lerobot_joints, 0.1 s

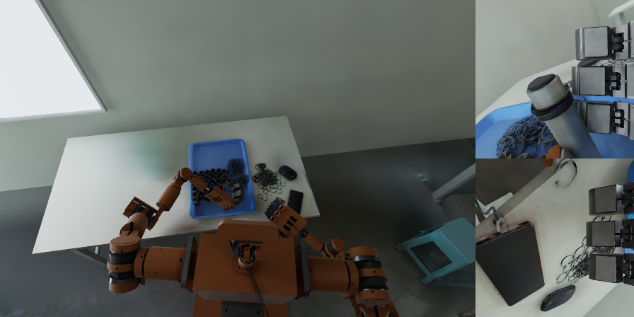R joints 83 -66 -101 -95 -47 -46 37, 354 -184 48, 37 -16 -91, -93 -6 -37, 50, tips -132 -50 134, -150 -108 132, -127 -136 130, -104 -161 117. L joints -127 -76 -57 54 -86 -89 6, 541 105 66, 98 -17 -10, -15 -97 20, 26, tips -135 63 125, -126 99 122, -98 121 122, -74 144 110. Camera -166 12 1399, 56 4 -83, 6 -100 0
{"right_j1.pos": 83.3, "right_j2.pos": -65.9, "right_j3.pos": -101.3, "right_j4.pos": -94.8, "right_j5.pos": -47.4, "right_j6.pos": -46.2, "right_j7.pos": 36.6, "right_grip.pos": 44, "right_thumb_x.pos": -132.2, "right_thumb_y.pos": -50.4, "right_thumb_z.pos": 133.6, "right_index_x.pos": -149.9, "right_index_y.pos": -108.2, "right_index_z.pos": 132.1, "right_middle_x.pos": -127.0, "right_middle_y.pos": -136.4, "right_middle_z.pos": 130.1, "right_ring_x.pos": -103.5, "right_ring_y.pos": -161.4, "right_ring_z.pos": 117.2, "left_j1.pos": -127.3, "left_j2.pos": -76.3, "left_j3.pos": -56.9, "left_j4.pos": 53.7, "left_j5.pos": -85.6, "left_j6.pos": -89.3, "left_j7.pos": 6.0, "left_grip.pos": 22, "left_thumb_x.pos": -134.8, "left_thumb_y.pos": 63.4, "left_thumb_z.pos": 125.1, "left_index_x.pos": -126.4, "left_index_y.pos": 98.7, "left_index_z.pos": 122.1, "left_middle_x.pos": -98.3, "left_middle_y.pos": 120.9, "left_middle_z.pos": 121.6, "left_ring_x.pos": -74.0, "left_ring_y.pos": 144.3, "left_ring_z.pos": 110.1}

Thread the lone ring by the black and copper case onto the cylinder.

{"right_j1.pos": 82.1, "right_j2.pos": -69.4, "right_j3.pos": -98.9, "right_j4.pos": -88.8, "right_j5.pos": -42.3, "right_j6.pos": -53.3, "right_j7.pos": 28.1, "right_grip.pos": 44, "right_thumb_x.pos": -132.2, "right_thumb_y.pos": -50.4, "right_thumb_z.pos": 133.6, "right_index_x.pos": -151.1, "right_index_y.pos": -109.1, "right_index_z.pos": 132.0, "right_middle_x.pos": -128.0, "right_middle_y.pos": -137.2, "right_middle_z.pos": 130.0, "right_ring_x.pos": -103.5, "right_ring_y.pos": -161.4, "right_ring_z.pos": 117.2, "left_j1.pos": -127.0, "left_j2.pos": -76.3, "left_j3.pos": -56.9, "left_j4.pos": 53.8, "left_j5.pos": -85.6, "left_j6.pos": -89.0, "left_j7.pos": 6.1, "left_grip.pos": 21, "left_thumb_x.pos": -134.3, "left_thumb_y.pos": 62.7, "left_thumb_z.pos": 125.8, "left_index_x.pos": -126.5, "left_index_y.pos": 98.7, "left_index_z.pos": 122.3, "left_middle_x.pos": -98.3, "left_middle_y.pos": 120.9, "left_middle_z.pos": 121.7, "left_ring_x.pos": -74.0, "left_ring_y.pos": 144.3, "left_ring_z.pos": 110.1}
